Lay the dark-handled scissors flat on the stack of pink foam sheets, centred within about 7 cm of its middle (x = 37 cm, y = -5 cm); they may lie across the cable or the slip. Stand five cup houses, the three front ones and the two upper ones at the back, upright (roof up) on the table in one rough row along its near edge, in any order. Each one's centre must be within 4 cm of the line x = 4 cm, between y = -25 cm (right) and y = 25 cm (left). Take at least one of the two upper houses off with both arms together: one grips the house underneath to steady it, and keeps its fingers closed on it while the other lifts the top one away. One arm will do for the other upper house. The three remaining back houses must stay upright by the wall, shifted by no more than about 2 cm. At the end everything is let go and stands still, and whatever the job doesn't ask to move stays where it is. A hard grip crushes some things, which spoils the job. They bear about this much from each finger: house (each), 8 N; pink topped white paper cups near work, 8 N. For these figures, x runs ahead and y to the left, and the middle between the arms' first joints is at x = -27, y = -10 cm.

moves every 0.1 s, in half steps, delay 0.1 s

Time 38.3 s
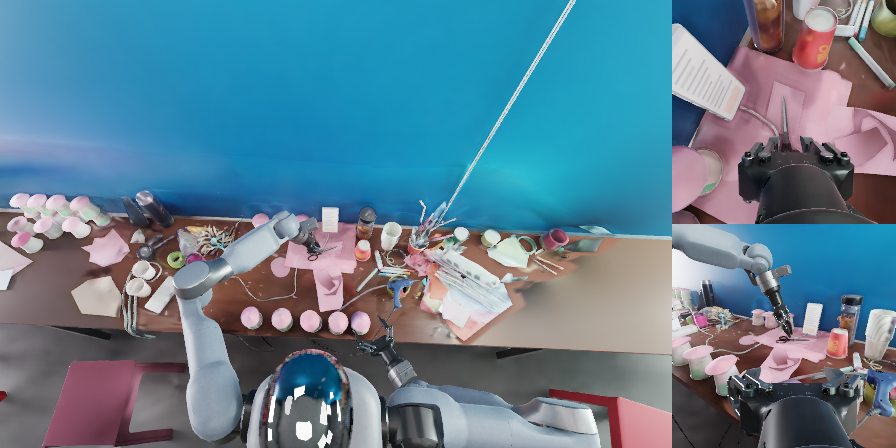C561 R524787310453534582587499550093e627705232 L482812392537592509526499404033e395719319

L467410464
L467430464
L479446470
L490476481
L496492495
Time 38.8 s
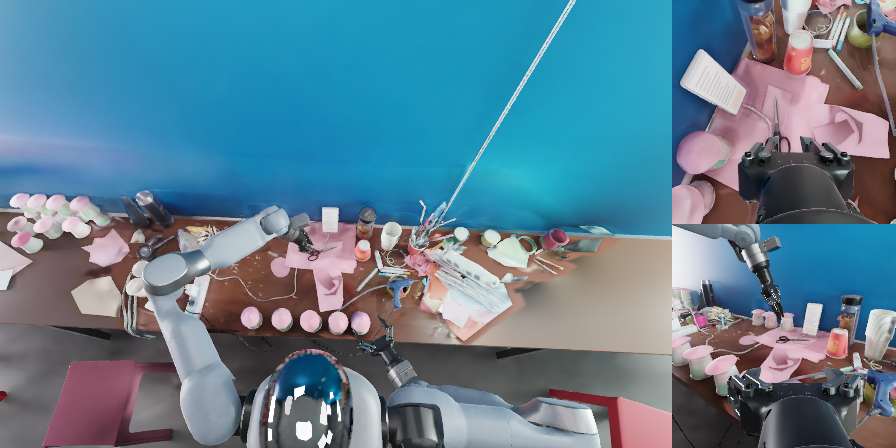C561 R524787310453534582587499550093e627705232 L476794386537592510526500403033e387697317

hold
hold
hold
hold
hold
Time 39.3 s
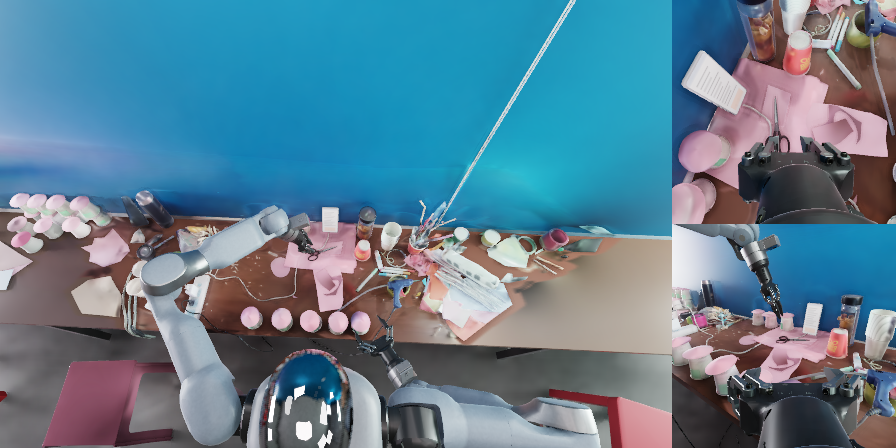C561 R524787310453534582587499550093e627705232 L476794385537593510526501403033e386696316

hold
hold
hold
hold
hold
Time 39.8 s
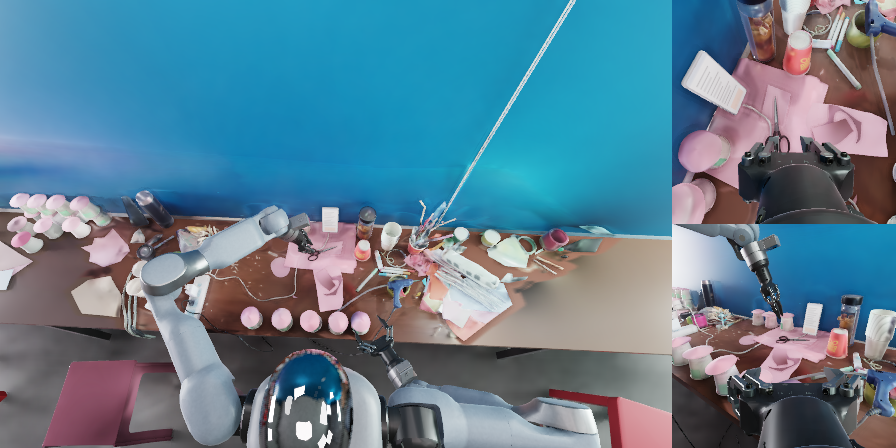C561 R524787310453534582587499550093e627705232 L476794385537593510526501403033e386696316

hold
hold
hold
hold
hold
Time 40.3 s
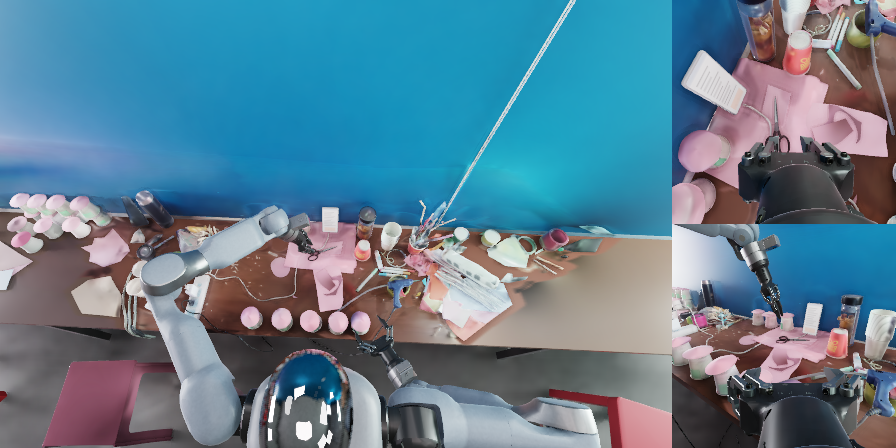C561 R524787310453534582587499550093e627705232 L476794385537593510526501403033e386696316

done
